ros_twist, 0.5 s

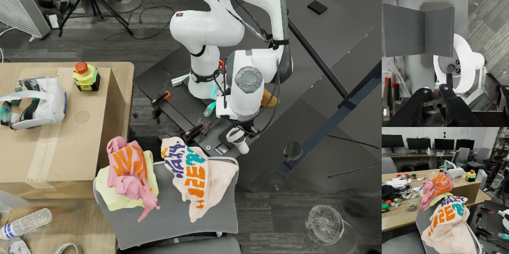R 90 305 175, -12 0 -99, -2 100 1, 41. Camera 524 535 1093, -29 -35 -89, -76 65 0

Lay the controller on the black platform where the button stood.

twist: {linear: {x: -0.005, y: 0.000, z: -0.031}, angular: {x: 0.00, y: 0.00, z: 0.00}}
gripper: {position: 0.041}
